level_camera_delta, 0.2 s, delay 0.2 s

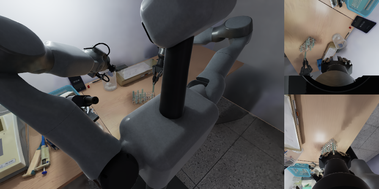R 78 604 748, -30 86 -41, 80 -1 -60, 10. L -176 483 751, 11 65 76, -84 -34 42, 28. Camera 733, 0 69 73, 100 0 0

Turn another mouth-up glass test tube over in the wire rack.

R467456513491514502490 L499499500500500501501
